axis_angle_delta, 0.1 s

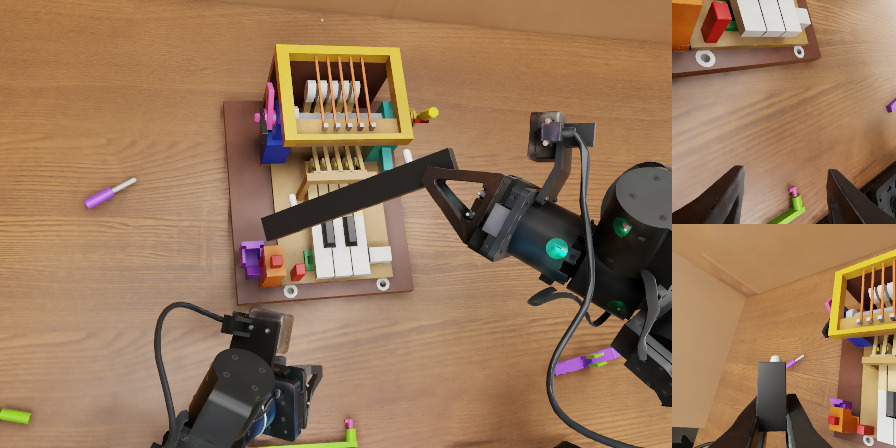R 323 -19 372, 62 66 -43, 23 -68 -70, 12. L 167 85 145, 39 -63 -67, -25 -77 58, 44. Camera 140 206 860, 27 -23 -93, -6 -97 23

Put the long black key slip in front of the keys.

right position: 1.4 -2.5 -1.1; rotation: 0.40 0.79 -0.47 24.6; gripper: 0.0
left position: 0.2 0.2 -0.4; rotation: 0.86 -0.48 0.19 1.0; gripper: 4.5
